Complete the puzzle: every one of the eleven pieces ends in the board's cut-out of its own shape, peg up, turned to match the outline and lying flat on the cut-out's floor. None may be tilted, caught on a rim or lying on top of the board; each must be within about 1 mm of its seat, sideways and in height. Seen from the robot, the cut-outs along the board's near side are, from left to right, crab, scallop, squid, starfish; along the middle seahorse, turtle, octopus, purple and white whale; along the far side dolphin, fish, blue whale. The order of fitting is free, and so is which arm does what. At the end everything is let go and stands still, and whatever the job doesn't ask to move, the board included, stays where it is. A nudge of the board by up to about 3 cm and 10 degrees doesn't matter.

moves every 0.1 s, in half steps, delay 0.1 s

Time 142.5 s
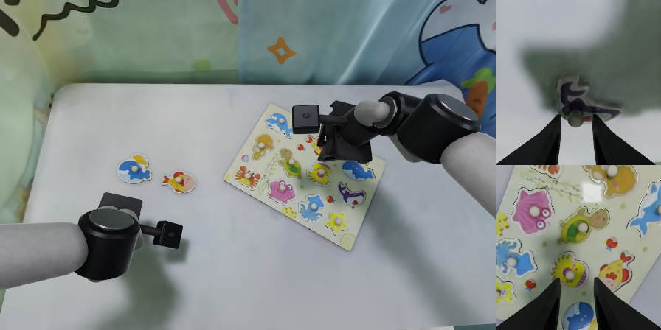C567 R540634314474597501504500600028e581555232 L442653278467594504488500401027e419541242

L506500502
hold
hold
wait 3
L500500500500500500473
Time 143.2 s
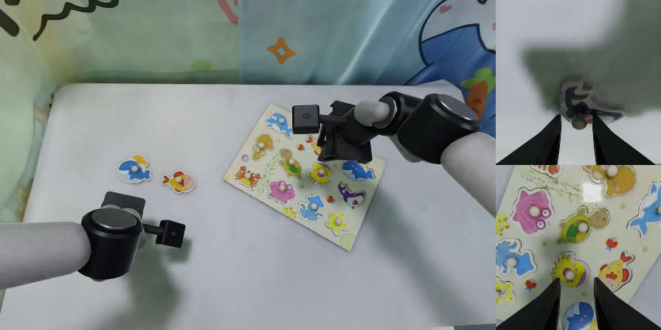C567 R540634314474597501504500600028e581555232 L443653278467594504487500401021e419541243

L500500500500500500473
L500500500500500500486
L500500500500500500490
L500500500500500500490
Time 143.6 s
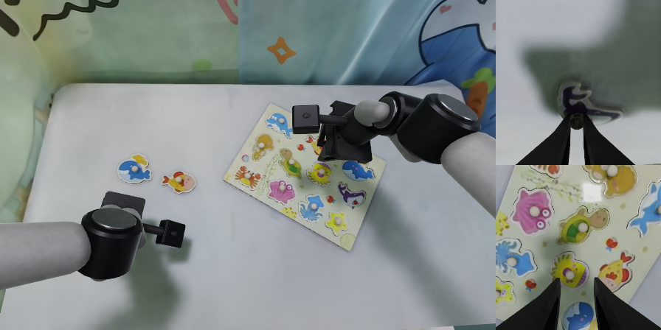C567 R540634314474597501504500600028e581555232 L443653279467594504488500401011e419540243

L498500500500500500490
L500478502500496500490
L500456504500492502490
L511444523498480500490
L518442545500470500490
L521474555500466500490
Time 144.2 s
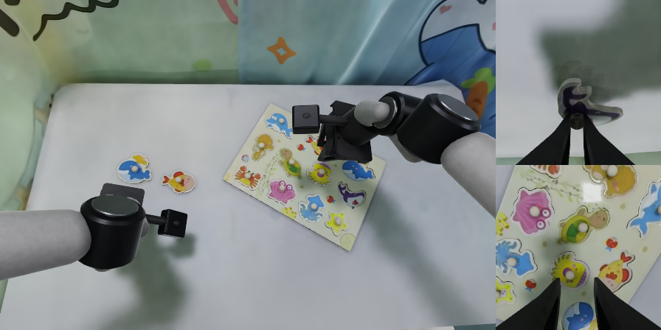C567 R540634314474597501504500600028e581555232 L445643286466594500503501400011e422539244

L526502545498470500490
L521514521496480500490
L516528503494488498490
L512530505496488498490
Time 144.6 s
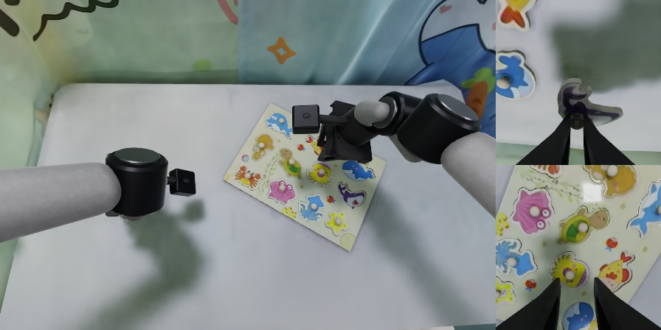C567 R540634314474597501504500600028e581555232 L448645292466594496516502401011e428543247

L508526508496488500490
L510522504496492500490
L510512502
L506510498
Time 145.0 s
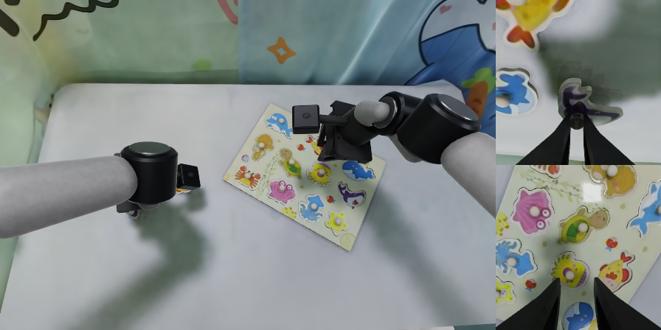C567 R540634314474597501504500600028e581555232 L449649294466594494521501402011e430547248

L502512498500498500490
L500516500
L502516500500496500490
L502510500
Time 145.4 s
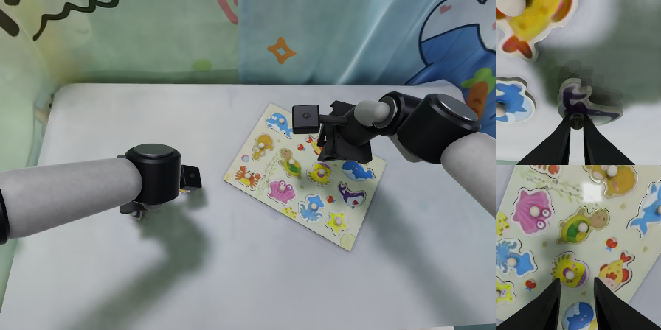C567 R540634314474597501504500600028e581555232 L449652294467594493523501403011e431549249

L504508500
L502506500
L502504502
hold
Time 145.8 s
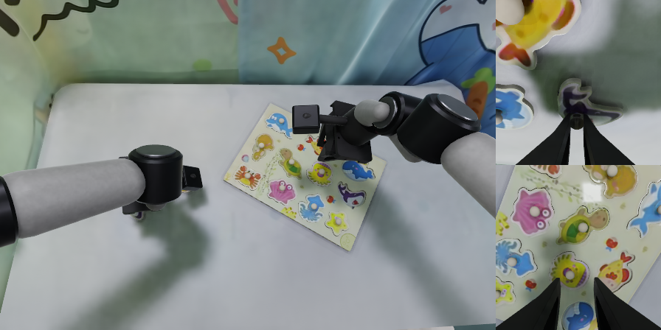C567 R540634314474597501504500600028e581555232 L450653294466594492524501403011e431550249

hold
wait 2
L502500500500502498514
L502500500500502498511
L500500500500500498509
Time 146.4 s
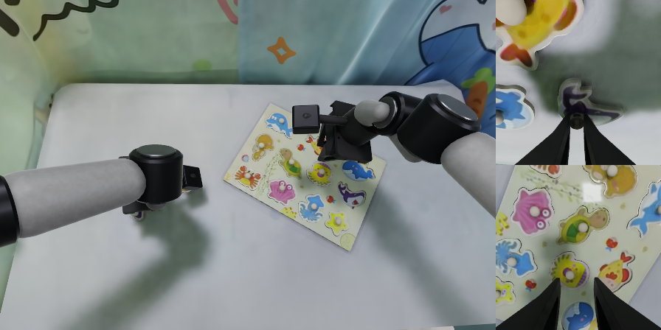C567 R540634314474597501504500600028e581555232 L450653294467594493524501403020e431550249

hold
hold
hold
hold
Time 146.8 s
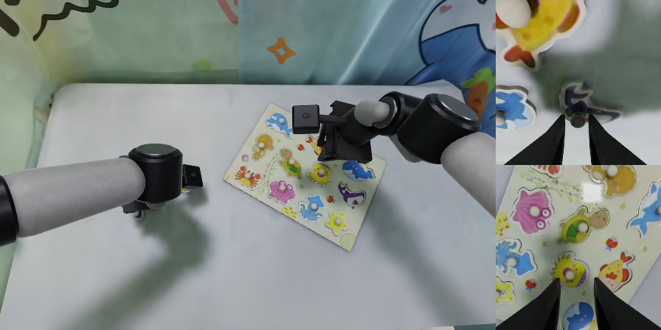C567 R540634314474597501504500600028e581555232 L450653294467594493524501403020e431550249

hold
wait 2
L498478500500504502508
L494454500500508502508
L486420505500516504505
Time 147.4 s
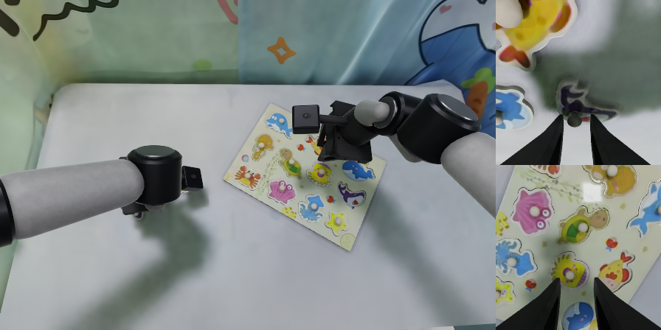C567 R540634314474597501504500600028e581555232 L450648293467594494519501402027e430544248

L475402511500520506500
L473394513502522506500
L475394513502522504500
L471394511500522506500
